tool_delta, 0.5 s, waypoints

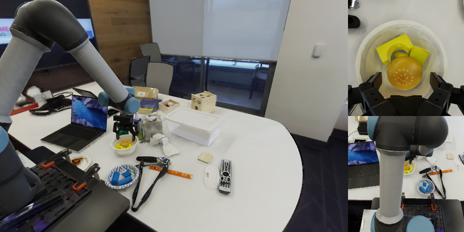R -302 577 854, -15 97 -20, -99 -13 10, 81. Camera 641, -2 45 89, 100 4 0

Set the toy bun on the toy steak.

R502499518500500500501
